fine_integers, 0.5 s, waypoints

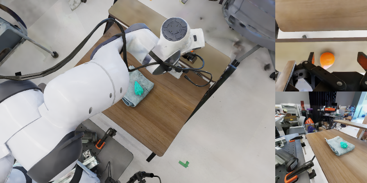R 813 -149 171, 37 -3 -93, -1 100 -4, 89. Camera 381 -259 948, 22 18 -96, 64 -77 0
81328,-14911,17083,-176,27605,-488,8946

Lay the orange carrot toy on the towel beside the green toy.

86680,-16289,18108,2739,27451,-613,8980
